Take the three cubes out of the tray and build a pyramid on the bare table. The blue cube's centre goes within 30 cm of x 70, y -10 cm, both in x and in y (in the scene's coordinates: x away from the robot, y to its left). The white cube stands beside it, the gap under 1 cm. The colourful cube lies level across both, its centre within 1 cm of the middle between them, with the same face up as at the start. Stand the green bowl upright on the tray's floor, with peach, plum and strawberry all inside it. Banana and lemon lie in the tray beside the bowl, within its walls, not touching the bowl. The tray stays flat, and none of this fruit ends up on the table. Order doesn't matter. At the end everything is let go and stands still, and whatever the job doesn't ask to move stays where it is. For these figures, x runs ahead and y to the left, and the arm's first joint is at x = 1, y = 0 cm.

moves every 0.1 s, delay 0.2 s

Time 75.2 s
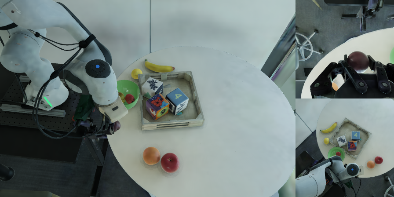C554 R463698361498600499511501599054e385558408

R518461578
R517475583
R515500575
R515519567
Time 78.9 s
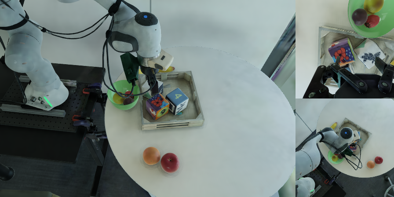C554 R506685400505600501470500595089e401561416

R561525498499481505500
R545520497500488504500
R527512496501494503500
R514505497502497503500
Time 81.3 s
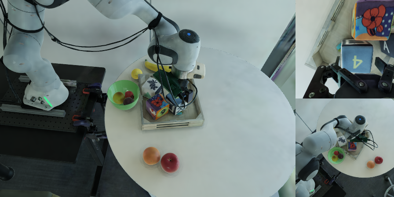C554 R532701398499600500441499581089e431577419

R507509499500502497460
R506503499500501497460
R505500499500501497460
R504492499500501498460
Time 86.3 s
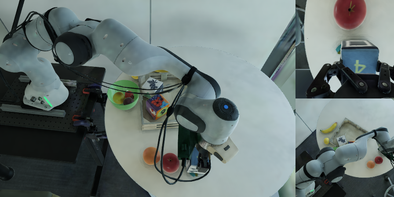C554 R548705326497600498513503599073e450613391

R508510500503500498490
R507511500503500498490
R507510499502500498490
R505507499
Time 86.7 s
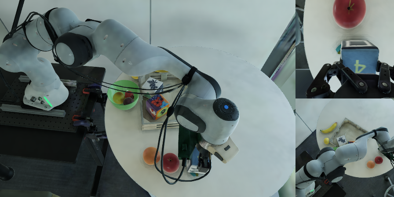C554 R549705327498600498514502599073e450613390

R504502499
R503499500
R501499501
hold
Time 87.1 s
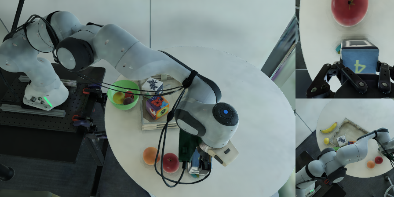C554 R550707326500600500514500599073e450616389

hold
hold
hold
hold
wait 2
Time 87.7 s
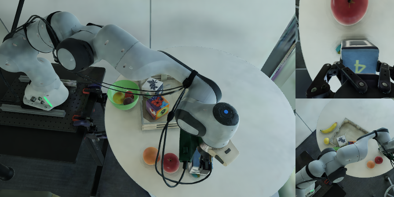C554 R551707326500600500514500599073e450616389

hold
hold
R499499501500500500516
R499499501500500500516
R499488501500500500516
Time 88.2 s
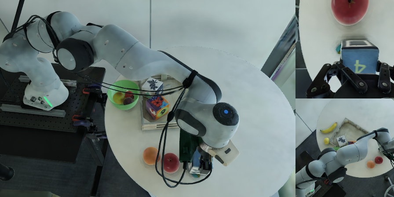C554 R551707326500600500513500599073e450616389

R499477500500500500510
R497461502
R495447504
R486448520500495502500
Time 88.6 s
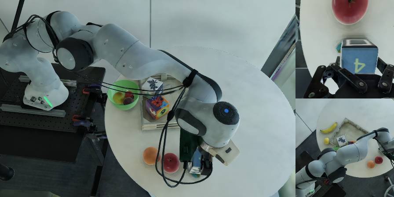C554 R551705326501600500513500599089e450615389

R477454534500491502500
R464472556499484503500
R453487571499479503500
R446497580498474502500
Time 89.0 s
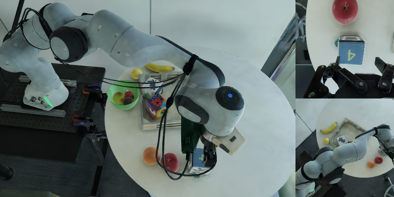C554 R551691331502600501508499600088e447605392

R441502585499470502500
R437505586499467501500
R437504585499465500500
R439501582499464499500
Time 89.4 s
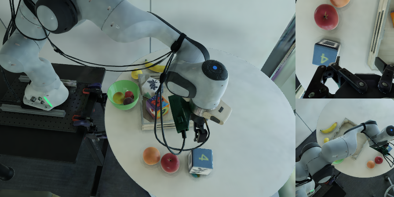C554 R542690353500600501482499598088e439587404

R442499581499463499500
R444497579499464498500
R447497577499465498500
R449497574498468497500
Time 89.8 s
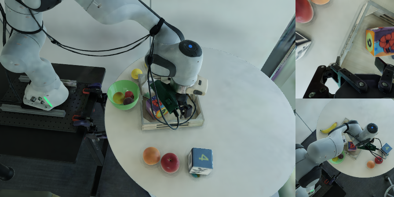C554 R527693379498600501449498586088e427574412

R452498572498470497500
R458499563498476497500
R464500554498481497500
R474502537498488497500
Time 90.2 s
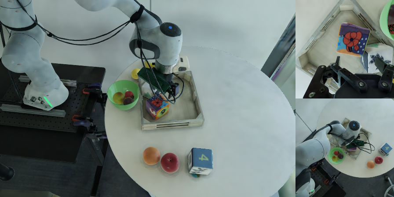C554 R514694403497600502424497565088e416566417

R483504523498492497500
R492502509498496497500
R498499501498498497500
R502496497499499497500
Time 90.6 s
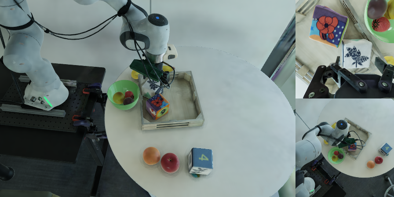C554 R505696417497600501416497554088e409563420

R504495496499499497500
R504494496499499497500
R505494496
R503495497
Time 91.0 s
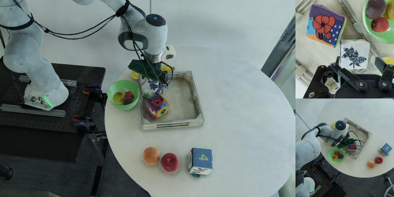C554 R504697418498600501415498553088e409563420

R502497497
R501499497
R500500497
R500501498
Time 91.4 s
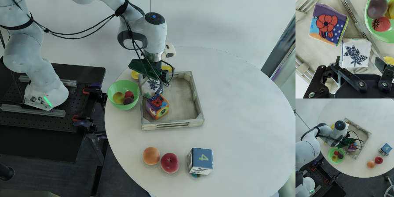C554 R505696417500600500415500553088e408563420

hold
hold
hold
hold
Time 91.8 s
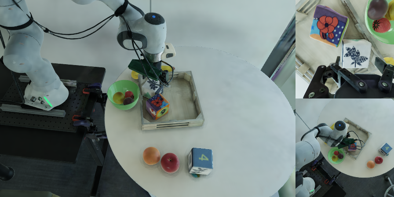C554 R505696417500600500415500553088e408563420

R502509500
R503517500
R503524500
R503530500
R503530501
R504529501
R504521502500500500460
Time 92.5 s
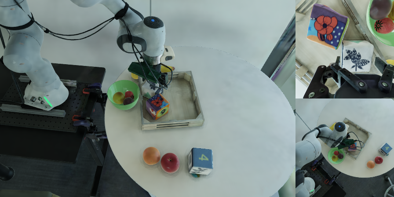C554 R505700416501600500415501553088e410564420

R504513503501500500460
R504508503501500500460
R504505504501500500460
R503496504501500500460
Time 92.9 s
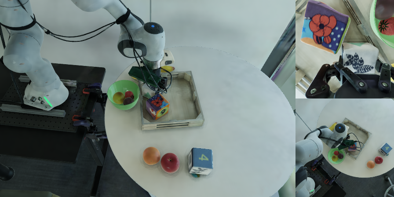C554 R505705416501600499415501553074e414565420

R503487504501500500460
R502470504501500501460
R502453504
R500445503
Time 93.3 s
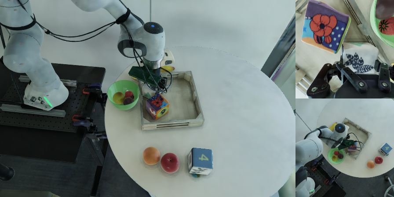C554 R505705416501600499415502553072e413565420

R498442502
R496452501
R495463500
R495478500500502503490
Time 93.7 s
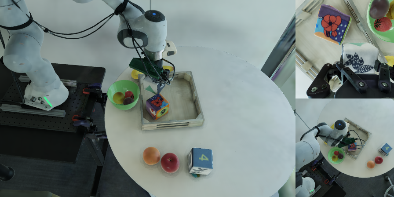C554 R507691417502600500415502552072e406562420

R496488499500502503490
R497494499499502503490
R497497499499502503490
R497497499499502503490
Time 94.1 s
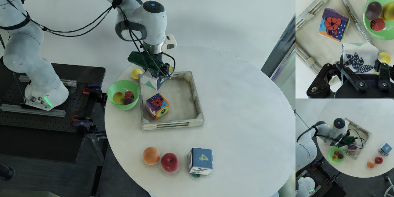C554 R506685417503600500415502552072e401560419

R498497500500502503490
R499496500
R501497500
R501498500
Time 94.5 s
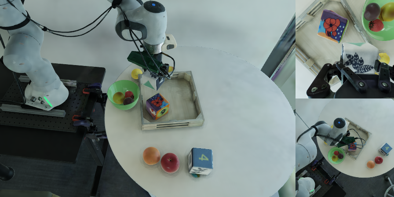C554 R505685417501600500415501553072e401560419

hold
hold
hold
hold
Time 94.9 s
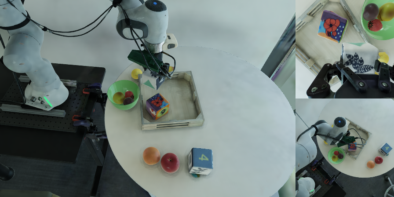C554 R505684417500600500415500553072e401560419

R502490497
R504478495
R517471480500498500490
R529467466500495499490
R542475448500491499490
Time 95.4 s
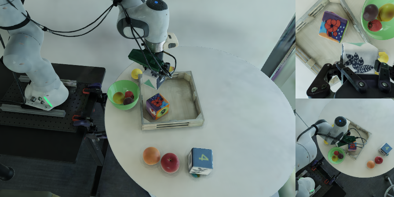C554 R506681416499600500416499554072e401560419

R553486437500488500490
R561499431500485501490
R567507432501484501490
R571511434501482501490
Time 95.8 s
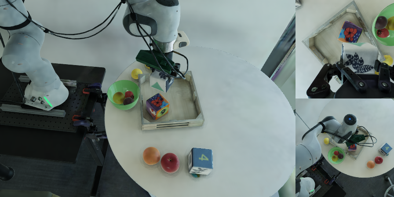C554 R516672401501600499413502549072e405562417

R573511436502481501490
R574510436502481501490
R574509436503482501490
R571518436503483500490
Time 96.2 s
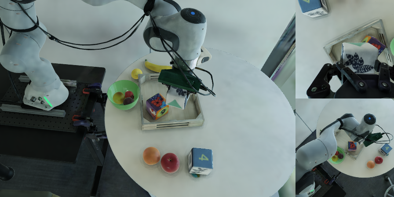C554 R532672379500600497406501535072e422570412

R569528437503484500490
R554550447503487499490
R542567457504489499490
R528573471504492498490
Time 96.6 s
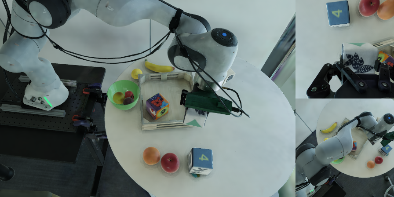C554 R547675358498600497402499522072e438586403

R520571479504494498490
R517555488503495496490
R516541493503496495490
R513527499503497495490
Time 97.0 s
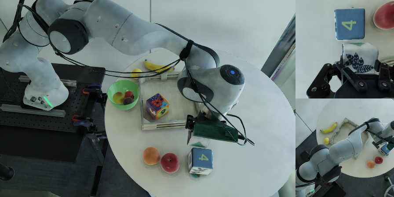C554 R551696346496600498402496517072e447602396

R511520503503497495490
R511512504503497495490
R511508505503497495490
R510506505503498495490
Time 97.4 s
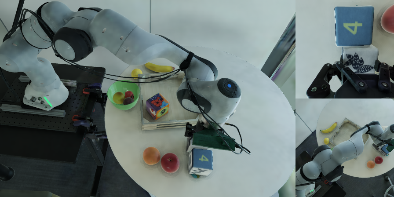C554 R551704344496600498401496516072e449607394

R510505505503498495490
R510505505503498495490
R509505505503498496490
R507505504502498497490
R504504502
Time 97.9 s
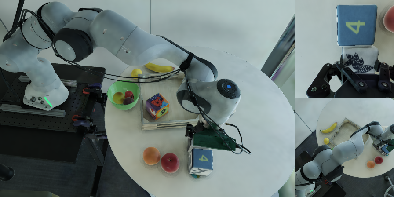C554 R552705345498600499401498515072e449607394

R502503501
hold
hold
hold
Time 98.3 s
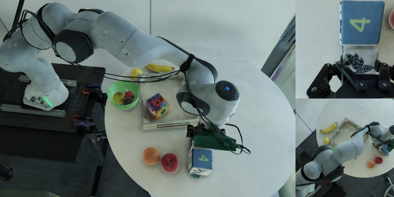C554 R554706345500600500401500514072e449608393

hold
R500498498
R500497496
R500497496
R500497496
R501497498
R501497499
R501497500
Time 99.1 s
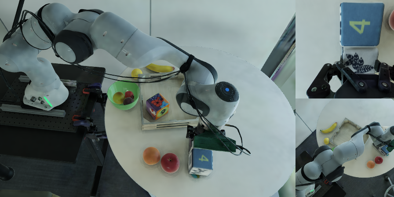C554 R554706344500600500401500514072e449608393

R501498500
hold
hold
R498501500
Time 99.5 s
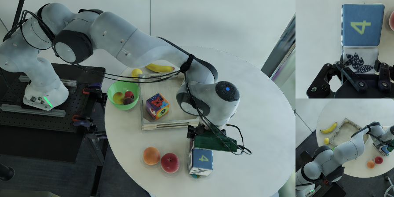C554 R554705344501600500401501514072e449608393

R499502500
R499502500
hold
hold
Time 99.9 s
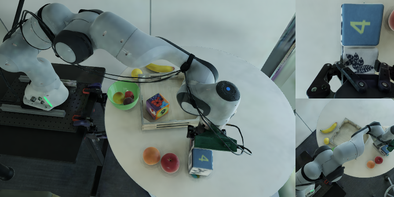C554 R554705344500600500401500514072e449608393

hold
hold
hold
R500499499500500500517
R500499499500500500517
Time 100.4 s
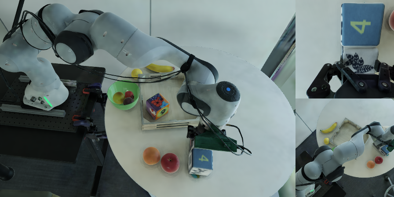C554 R554705344500600500401500514072e449608393

R500489499500500500517
R500479500500500500512
R495467505500501500500
R489458511500502500500
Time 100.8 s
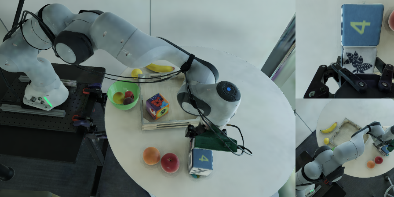C554 R554704344500600500401500514087e449608393

R471461528500510500500
R454468544500518501500
R438481560500527501500
R427491569499533501500
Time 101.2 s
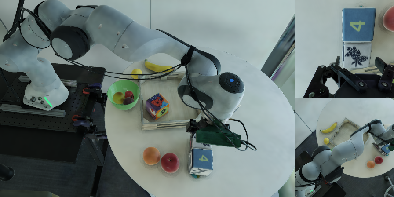C554 R554695346501600501402501517089e446602395

R419498572499538500500
R414501572499541500500
R413501569499540499500
R414500567499538499500
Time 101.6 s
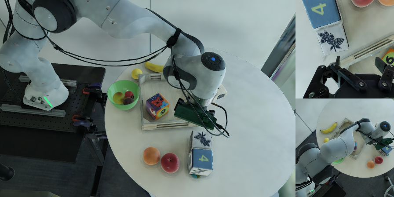C554 R541693364499600500411499546089e437585404

R422500558499531498500
R430501550499525498500
R444504536498517498500
R456506524498511498500
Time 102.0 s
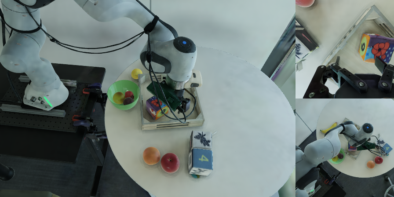C554 R523694383498600501432498573089e424572413

R469505513498507497500
R479503505498504497500
R485500501498503497500
R488498501498502498500
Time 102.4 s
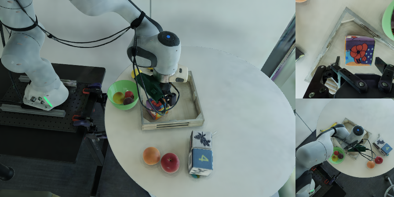C554 R513696391498600501440497580089e417567415

R490498501498502498500
R490498501498502498500
R490498502
R490499502
